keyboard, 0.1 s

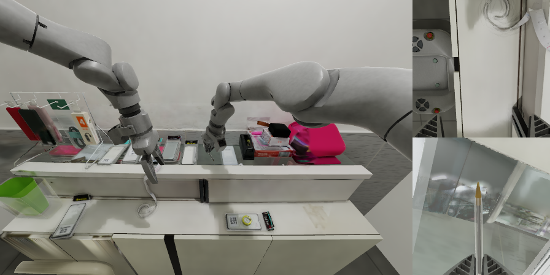R 14 520 662, -15 91 38, -93 0 -37, 6. L -178 418 403, 16 99 0, 2 0 100, 84. Base. Camera 541, 0 55 84, 100 -1 0

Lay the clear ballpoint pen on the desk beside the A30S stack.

R> a1 r1 x4 L> z2
